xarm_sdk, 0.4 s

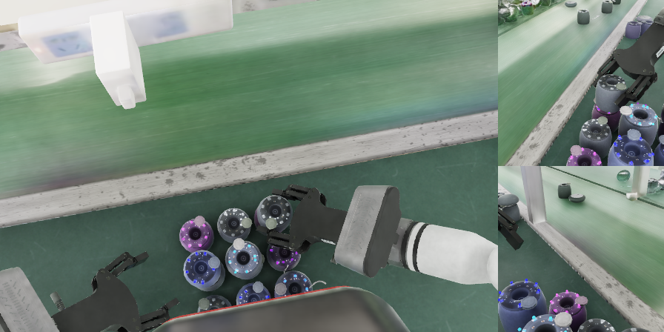R 249 -55 80, 43 68 -59, 84 -54 0, 52. L 179 126 120, 33 -71 -62, -91 -42 0, 66. Camera 118 8 783, 28 -5 -96, -18 -98 0
right.set_servo_cartesian([248.6, -54.7, 79.9, -179.5, -53.8, 56.8])
right.set_gripper_position(669)
left.set_servo_cartesian([179.0, 125.5, 120.3, -179.6, -51.9, -65.5])
left.set_gripper_position(850)

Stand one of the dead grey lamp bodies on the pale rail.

right.set_servo_cartesian([291.0, -48.9, 97.9, -180.2, -54.2, 57.5])
right.set_gripper_position(549)
left.set_servo_cartesian([179.2, 101.5, 120.4, -179.5, -53.1, -59.8])
